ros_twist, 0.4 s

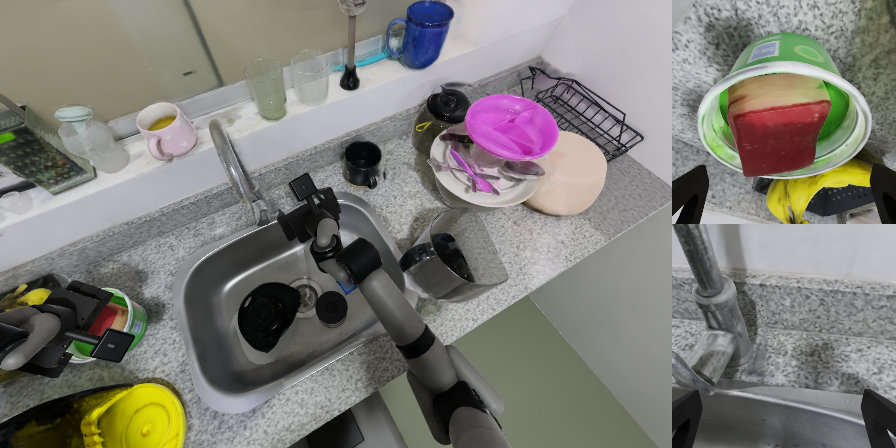R 620 -198 290, 90 13 -42, 15 -99 0, 89. L 542 253 315, 23 24 -94, -72 70 0, 89. Camera 276 -129 833, 42 -20 -89, -45 -89 -1

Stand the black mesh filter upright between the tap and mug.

right_twist: {linear: {x: 0.000, y: 0.000, z: 0.000}, angular: {x: 0.00, y: 0.00, z: 0.00}}
right_gripper: {position: 0.089}
left_twist: {linear: {x: 0.042, y: 0.022, z: -0.016}, angular: {x: 0.00, y: 0.05, z: -0.05}}
left_gripper: {position: 0.089}
